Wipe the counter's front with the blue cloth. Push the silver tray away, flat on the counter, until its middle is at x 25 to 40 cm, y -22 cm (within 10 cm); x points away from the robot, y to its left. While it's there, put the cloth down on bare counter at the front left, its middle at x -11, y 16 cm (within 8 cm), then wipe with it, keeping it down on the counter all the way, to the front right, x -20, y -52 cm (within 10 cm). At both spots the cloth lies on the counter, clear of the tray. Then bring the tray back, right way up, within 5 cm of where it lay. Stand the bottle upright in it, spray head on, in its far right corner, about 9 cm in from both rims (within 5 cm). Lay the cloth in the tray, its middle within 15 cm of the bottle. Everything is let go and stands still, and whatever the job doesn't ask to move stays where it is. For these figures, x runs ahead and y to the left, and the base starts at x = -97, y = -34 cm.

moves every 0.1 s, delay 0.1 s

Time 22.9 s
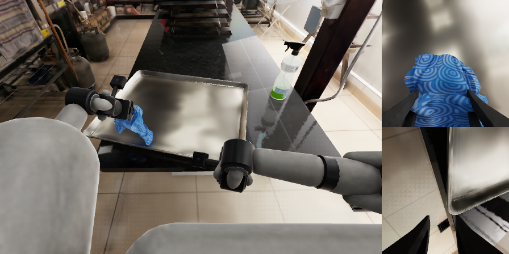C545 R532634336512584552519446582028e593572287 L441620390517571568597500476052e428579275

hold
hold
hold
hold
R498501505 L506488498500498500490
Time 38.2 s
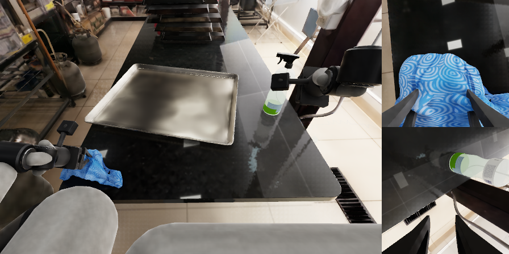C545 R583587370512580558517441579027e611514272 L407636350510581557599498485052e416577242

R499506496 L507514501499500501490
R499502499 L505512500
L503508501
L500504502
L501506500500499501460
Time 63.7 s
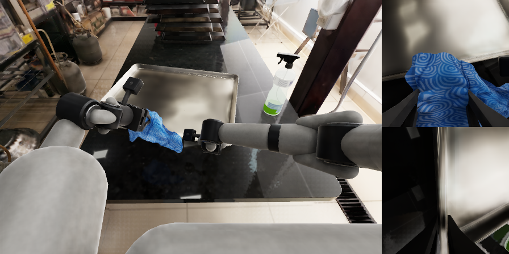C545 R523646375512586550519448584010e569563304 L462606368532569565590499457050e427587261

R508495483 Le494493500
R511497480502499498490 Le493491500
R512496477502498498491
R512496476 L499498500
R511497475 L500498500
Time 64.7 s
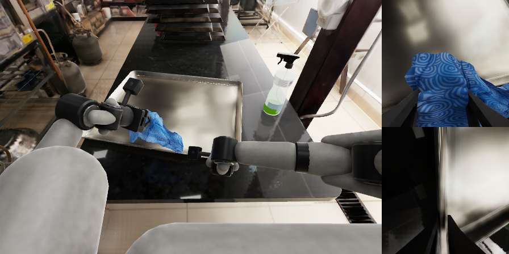C545 R527645354509586551516448584011e583567297 L462606368532569565590499457050e425585261

R507497493
R507496495
R507496495
R506496494
R506496495e508505491
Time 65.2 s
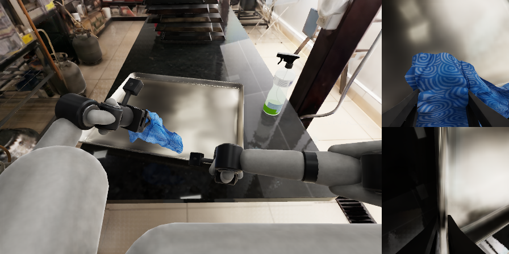C545 R528646348509586551515449584011e587570293 L462606368532569565590499457050e424584261

R506496494502499499490e508505491 Le495492501
R505496495 Le494492501
R506496496
R505496499
R504496501
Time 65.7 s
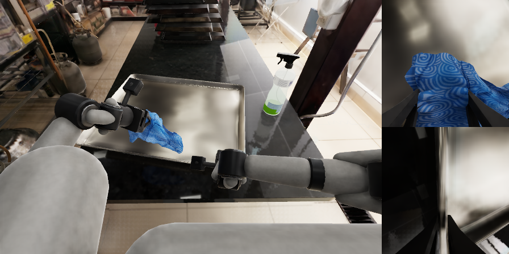C545 R529646345508586550515449585011e589571291 L462606368532569565590499457050e422583261

R503496502
R503496502
R504496502
R504496502
R503496502
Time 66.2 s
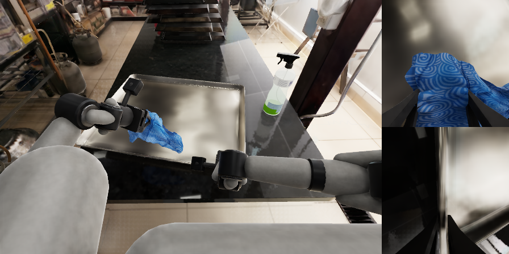C545 R530646345509586551515449584011e589571291 L462606368532569565590499457050e422582261

R502496503
R501497502
R501498502
R500498502
R500498501
R500498501 B498504500
R500498501 B495508500
R499498501 B493512500
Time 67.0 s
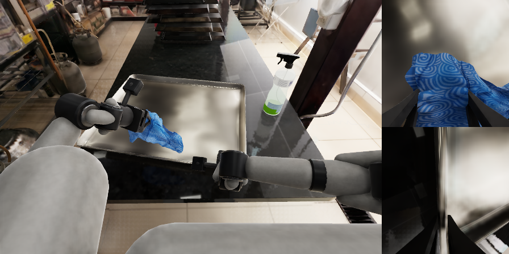C545 R530645345510585552514447584011e588571290 L461606368532569565590499457050e421582260

R499498501 B491515500
B490516500
B490516500
B490516500
B489516500
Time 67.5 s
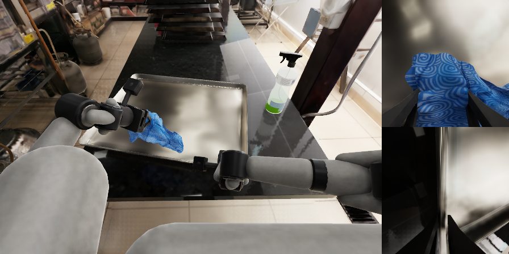C545 R532646342510585552514447584011e590572288 L462607364531569565590499457050e423583257

B489516500
R498499499 B489516500
B489516500
B490516500
B490517501
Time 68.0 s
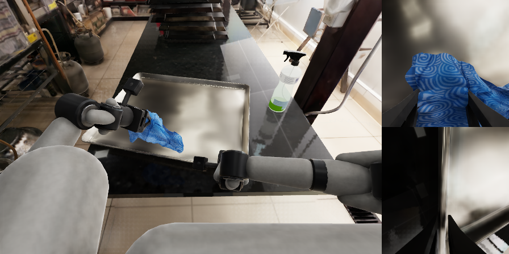C545 R533644344511585552515447583011e590570288 L463606367532569564590499456049e422581261

B490517501
B490517500
B489516500
B489516501
B489516501
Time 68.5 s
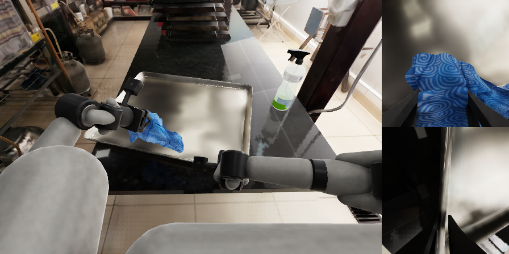C546 R532647339510585552513447584012e590572284 L462608361531569565591499458049e423584253

B489516501
B490516501
B490516500
B490516500
B489516501
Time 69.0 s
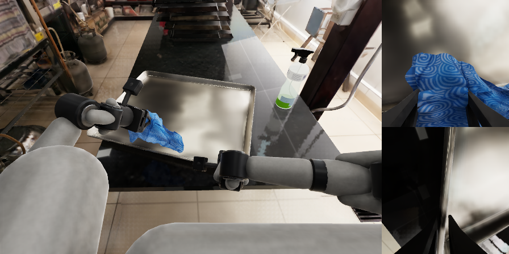C545 R529648346510585552514447584012e587574292 L459609368531569565590499457049e420585261

B492512501
B494508501
B497504500
hold
hold
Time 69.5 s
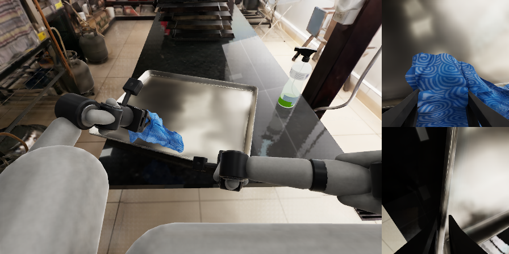C545 R529647343510585552514447584012e588573288 L460608366532569565590499457049e421584258

hold
R503499494
R505499488500499500490
R509501483500497499490
R513503480499497498490
R513503481499497498490
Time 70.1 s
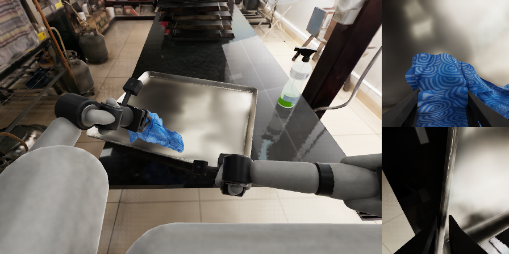C545 R529646338507585553512447584013e590572286 L460608366532569565590499457049e421584258

R513503484500497498490e513500487
R512506488e511503487
R509509489499499499490
R508507493499499499516
R507504495499500498516
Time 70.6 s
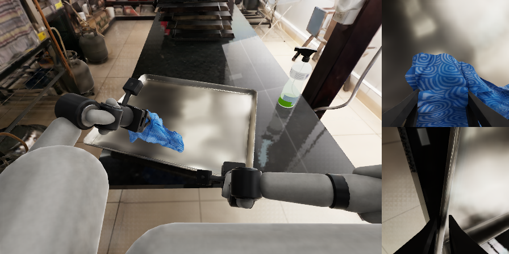C545 R531647333504585553508447584014e594573282 L460608366532569565590499457049e421584258

R508503498499501498514
R509504499
R510504499499501497500
R511504499499501497500
R508503499
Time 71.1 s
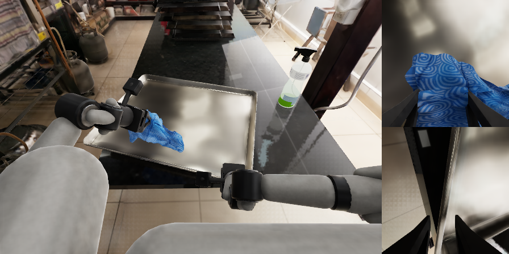C545 R531647332503584554508446584027e595572282 L460608366532569565590499457049e421584258

R508489494500502500540
R508476488501503502540
R511474494503504506540
R516484500503505509531
R524492508504507510519e524499470
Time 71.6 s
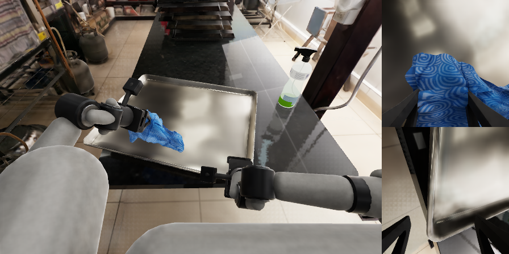C545 R533636331502582557514443581076e599568277 L459606365532569565590499457049e420581258

R524494510504508511508e523502468
R523498509504507512500
R523498508504507513500
R524497510504508512500
R522497510504508512500
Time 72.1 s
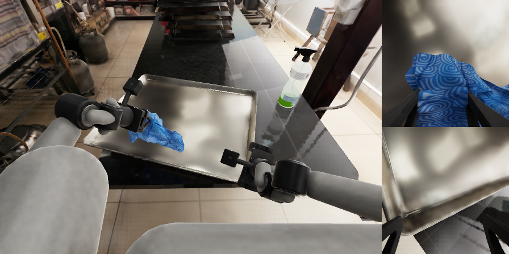C545 R547631340493574567538440570089e610567263 L459606365532569565590499457049e420581258

R521497510504507513500e511499478
R522496511505507513500e510499480
R521499508504507513500
R520500508503507513500
R523496513505508512500
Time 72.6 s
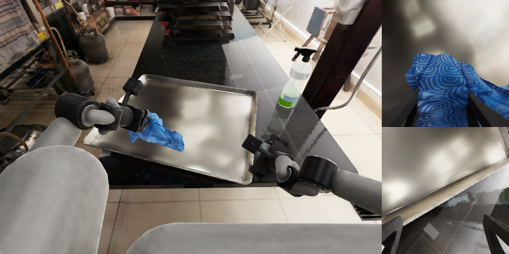C545 R556628347486564575558444559089e615565256 L459606365532569565590499457049e420581258

R524496514505508512500
R523497512505508513500
R524497512505509513500e503503489
R524497512506509513500e501508487
R522501509505508514500
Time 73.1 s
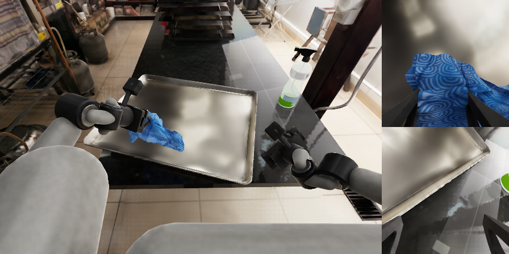C545 R568623357485550585577452542089e617564252 L459606365532569565590499457049e420581258

R523503509504508515500
R525497513506509514500
R524495514506509514500e493520486
R523496513506509515500e489528483
R521501510506508516500
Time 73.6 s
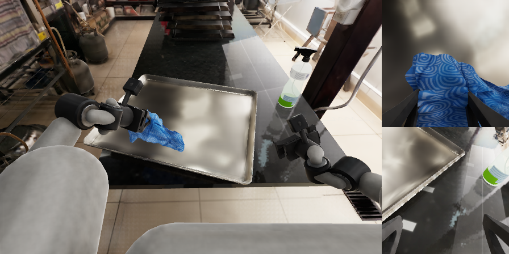C545 R581620364488536592591467525089e615569248 L459606365532569565590499457049e420581258

R521503510505508516500
R521497512506508514500e482528490
R517493512506507512500e480530490
R512498508504505511500
R505505502501503507500
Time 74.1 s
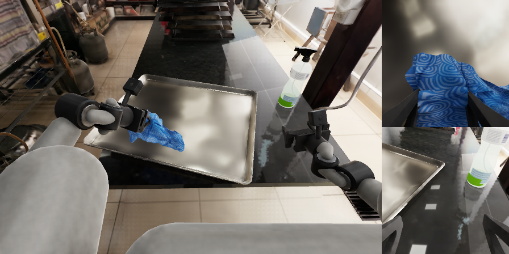C545 R591618370493524597598486511089e609582243 L459606365532569565590499457049e420581258

R506499503502503505500e487514496
R507495505503503506500e485517495
R506499504502502506500
R505502503501502505500
R506500503502502504500
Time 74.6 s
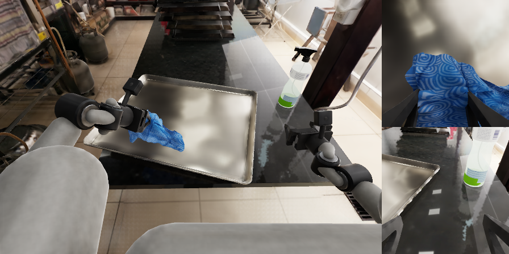C545 R595618372495520598600494506089e603588242 L459606365532569565590499457049e420581258

R506497504502502505500e486512499
R506496505502503505500e485514499
R502499502501502503500
R499502500
hold
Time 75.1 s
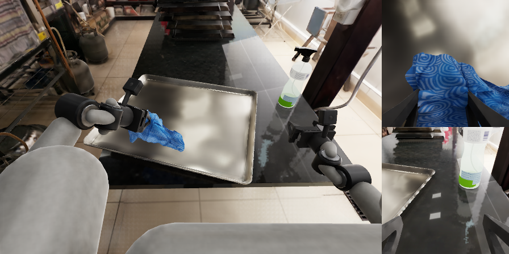C545 R598617373498517599600499502089e599592242 L459606365532569565590499457049e420581258

hold
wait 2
B503498500
B508496500
B512494500
B516493500
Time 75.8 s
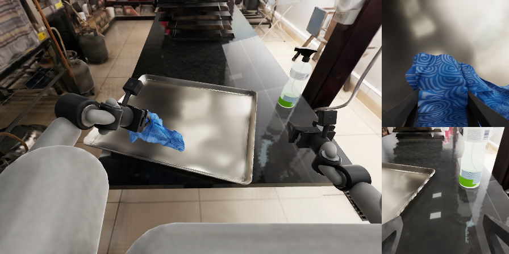C545 R599620374498517598600499503089e600594243 L460608366532569565590499457049e421584259

B517492500
B518492500
B518492500
B518492499
B518492499
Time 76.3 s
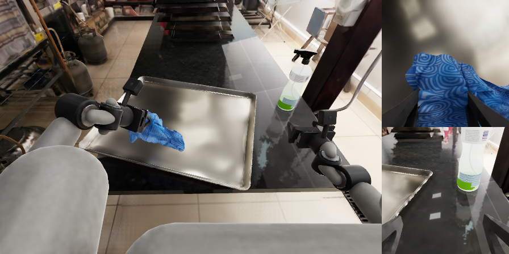C545 R601619373498517598600499502089e602594241 L463607365532569565590499456049e423583258

B518492499
B518492500
B518492500
B517492500
B517492500
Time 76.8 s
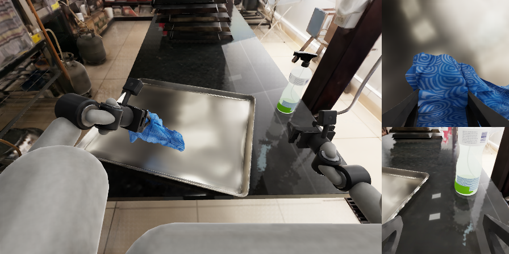C546 R602621370498517598600499502089e603595239 L464609363532569565590499456049e424584256

B517492499
B518492499
B518492499
B518492500
B518492500
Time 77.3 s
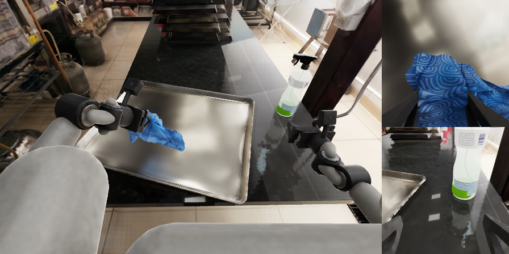C546 R599622373498517598600499502089e601596242 L461609366532569565590499457049e421585259

B518492500
B518492499
B518492499
B518492500
B518492500
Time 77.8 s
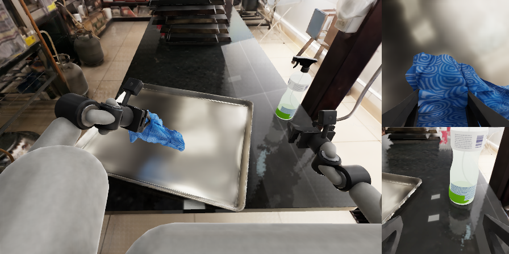C545 R599620374498517598600499502089e600595242 L461608366532569565590499457049e421584259

B518491499
B518491499
B518492500
B518492500
B518492499
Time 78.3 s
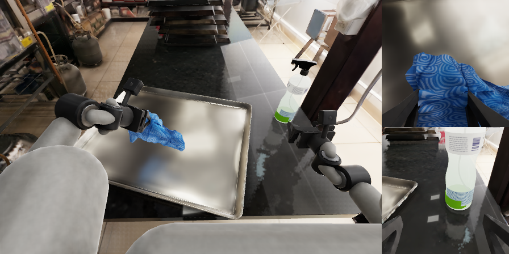C546 R601618371498517598600499502089e602593240 L462606364532569565590499457048e422582257

B518492499
B518492499
B518492499
B518492500
B518492500
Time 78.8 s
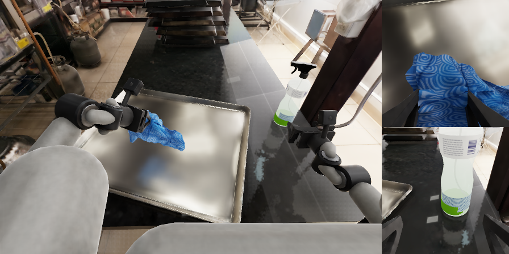C545 R600621379497517598600499503089e603596247 L462609369531569565591499458048e423585262

B517492499
B517492499
B517492500
B518492500
B518492499
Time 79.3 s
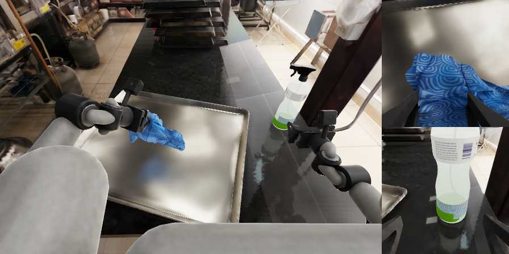C545 R600621374499517598600499502089e601596242 L462609367532569565590499456048e421585260

B518492499
B514494500
B509496500
B505498500
hold
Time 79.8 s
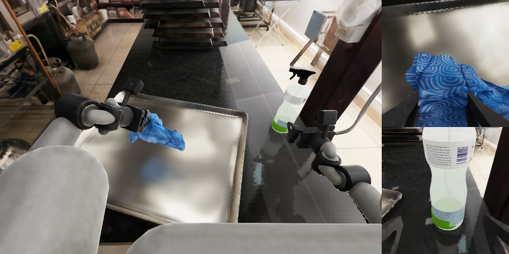C546 R602619372498517598600499502089e603593241 L463607364532569565590499457048e423582257

hold
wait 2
R503497510
R506496519
R506492526
R503489528e491503524
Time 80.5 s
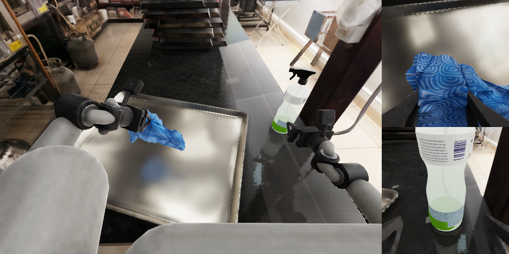C546 R603620376498519598600500502089e602593244 L463607364532569565590499457048e423582257

R500493527e488504524
R500495526
R500494526
R500492526
R498493525
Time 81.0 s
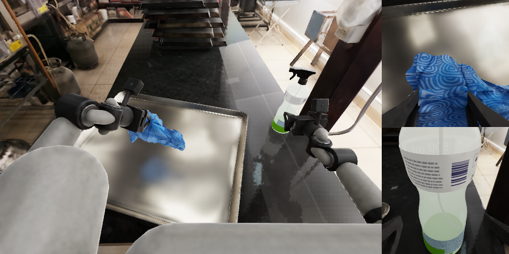C546 R604619388498519598600500502089e598594256 L463607364532569565590499457048e423582257

R498494523
R499493520
R499492518
R499493511502500500460
R499494505502500500460
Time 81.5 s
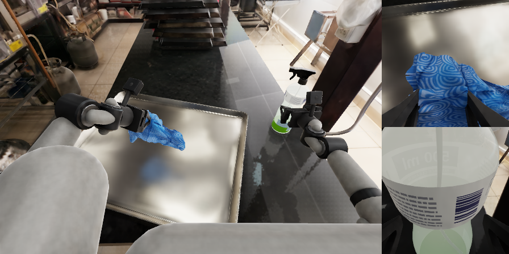C546 R603619397498519598600500502083e595592265 L463607364532569565590499457048e423582257

R500496501501500500460
R501498500500500500460
R501498500500500500460
R501496501500500500460
R495487500
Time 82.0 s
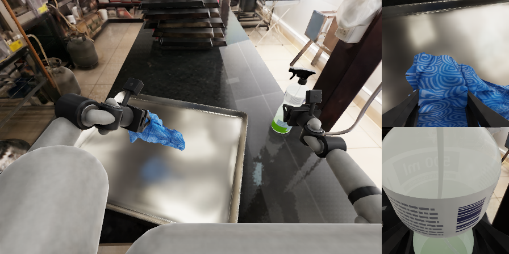C546 R603618398498518598600500502063e595592266 L463607364532569565590499457048e423582257

R490478500
R484475501501499500490
R481477502
R477483501501498500490
R474484501
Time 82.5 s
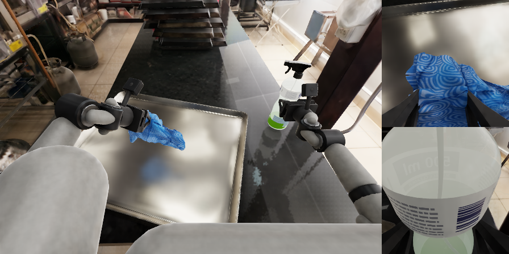C546 R595612398496519598600499504063e595592265 L463607364532569565590499457048e423582257

R474485502501498501490e490506501
R473486502e487507502
R472489502501498501490
R473491502501498500490
R473492502501498499490
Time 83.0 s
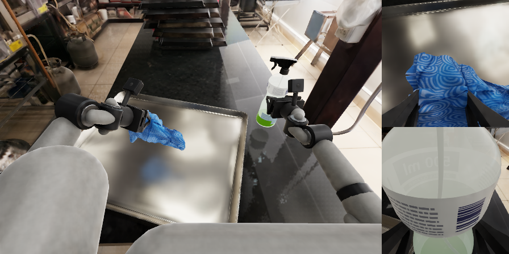C546 R582609398492519598600500508063e591595265 L463607364532569565590499457048e423582257

R473490503e484507503
R472489503502498500490e481509503
R471490503502498502490
R472494502501498501490
R471494502501498500490
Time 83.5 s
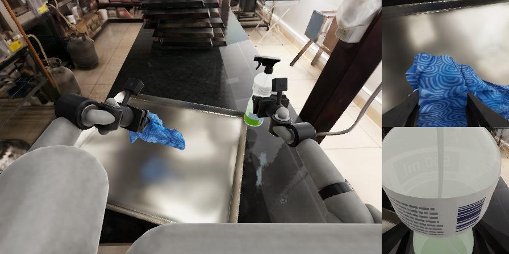C546 R568608399488519597599500512063e585598267 L463607364532569565590499457048e423582257

R473491503e481506504
R474490503502499500490e479507503
R471491502501498502490
R471493501501497501490
R474493502
